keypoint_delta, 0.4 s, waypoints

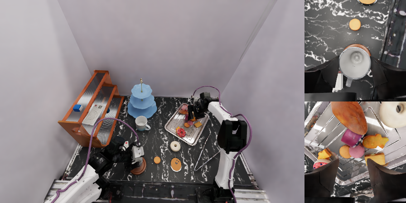R 324 772 541, -27 90 35, 95 19 25, 62. L -70 734 228, 76 61 20, 22 4 -97, 68. Camera 847, 1 74 68, 100 -2 0

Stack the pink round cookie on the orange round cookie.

R498514500505501510506499504 L501504502487503535505509456
